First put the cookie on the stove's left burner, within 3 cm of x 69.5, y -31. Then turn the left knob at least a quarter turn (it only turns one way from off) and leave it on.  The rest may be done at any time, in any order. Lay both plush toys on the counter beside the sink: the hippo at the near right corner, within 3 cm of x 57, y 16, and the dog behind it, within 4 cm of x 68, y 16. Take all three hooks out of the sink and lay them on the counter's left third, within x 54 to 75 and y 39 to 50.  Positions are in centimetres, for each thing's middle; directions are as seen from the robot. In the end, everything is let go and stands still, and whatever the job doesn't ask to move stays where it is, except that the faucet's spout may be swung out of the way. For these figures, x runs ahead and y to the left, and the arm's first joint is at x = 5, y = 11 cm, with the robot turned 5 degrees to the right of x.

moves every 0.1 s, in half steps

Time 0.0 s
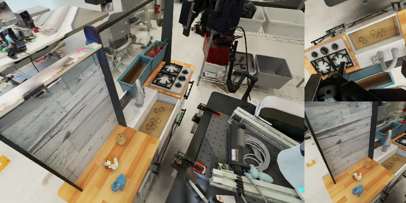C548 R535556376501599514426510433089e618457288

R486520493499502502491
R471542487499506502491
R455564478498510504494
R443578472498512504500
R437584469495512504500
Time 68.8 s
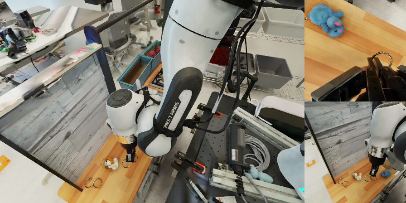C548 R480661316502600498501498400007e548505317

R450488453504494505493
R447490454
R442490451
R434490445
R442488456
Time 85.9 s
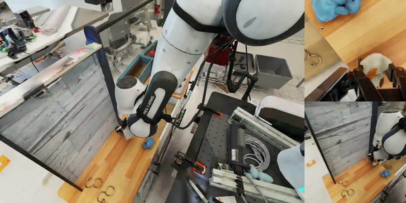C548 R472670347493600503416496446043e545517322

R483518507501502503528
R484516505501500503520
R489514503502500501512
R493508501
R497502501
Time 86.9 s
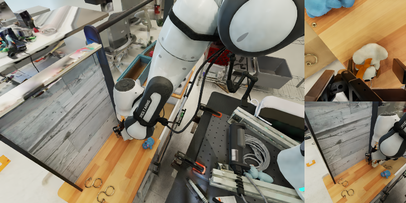C548 R470673348492600504416495446067e543520321

R503496499
R503496499
R503496499
R503496499
R503496499
R503496499
R503496499
R504496497
R504498497
R504498497
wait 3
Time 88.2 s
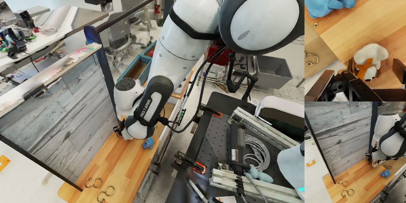C548 R471672348492600504416495447067e544519321

hold
hold
R502478496500496500500
R505454496498494499500
R534428509499490497500
R561408521499486497500
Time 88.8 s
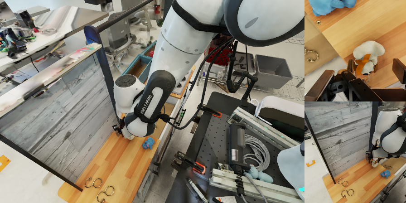C548 R471667349491600503417495444067e545515321

R588426535498484495460
R601448540498486495460
R605470542499486493460
R574486528500490496469
R563494531501490498478
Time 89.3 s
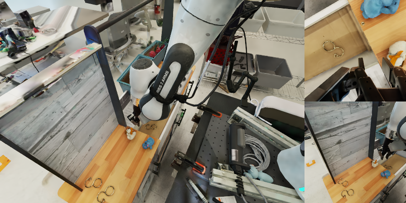C548 R487659357494600502421496438031e554504327

R556496539501490498488
R563496552501488498500
R547496543501490498500
R542498554501488498500
R537502563501486498500
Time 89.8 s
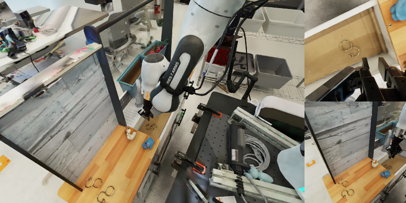C548 R498659365495600501425497434023e559502333

R540506573502484496500
R535532571502484496500
R528558562500484496500
R518582552500482496500
R504604540500484496500
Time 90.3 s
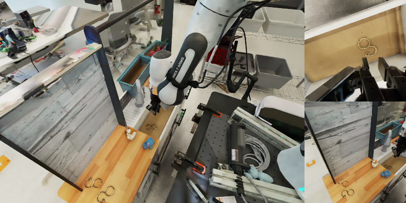C548 R506664375496600501431498427023e562506340

R495618531500486496500
R489622528500488496500
R486596527502490496500
R486590527504492497500
R486580527504492497500
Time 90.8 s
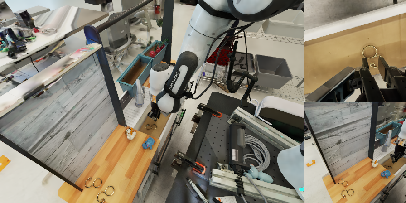C548 R507678376498600499435498424023e560518344

R489576526505492498500
R491572525505494498500
R492566523505494498500
R492554523505494498500
R491546520505494498500
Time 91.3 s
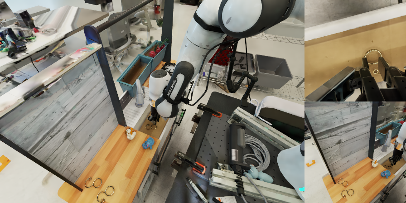C548 R506687377499600498437498422023e559527345

R491542520505496498500
R494540520505496498500
R495540518505496498500
R495542518505494498500
R495538518505494498500
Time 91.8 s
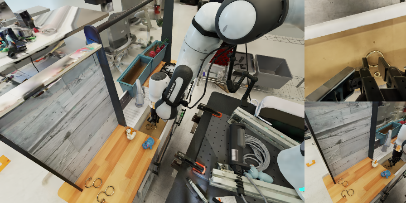C548 R506691377499600498438498422023e558531345

R495534518505496498500
R496528516505496498500
R496524516505496498500
R496520516505496498500
R496520516505496498500
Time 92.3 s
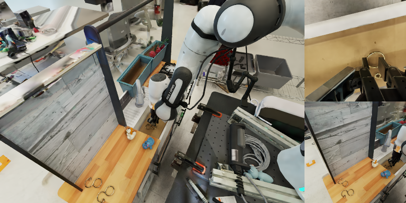C548 R506692378498600499439498421023e558533345

R499520515505498498500
R498518512
R498514508
R495508504
R496502500
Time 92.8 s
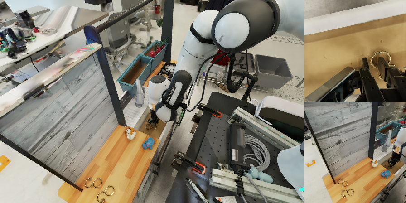C548 R506695380499600500440500420023e558536345

hold
R501496498
R503496499
R504496500
R504496500
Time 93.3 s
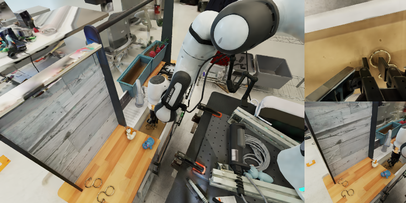C548 R505695380499600501439500421023e557536345

R503496499
R503496499
R501496498
R501496498
R501496498
R501496498
R501496498
R501496498
R504496497
R504496497
R504498497
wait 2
